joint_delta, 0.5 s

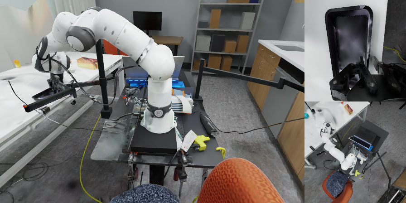R joints -89 56 -31 -86 49 144 -130, 696 -313 24, 26 -6 -96, -94 23 -27, 31. Camera 2 737 563, 4 -87 -48, -100 -5 1

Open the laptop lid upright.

R501498498500499504500500
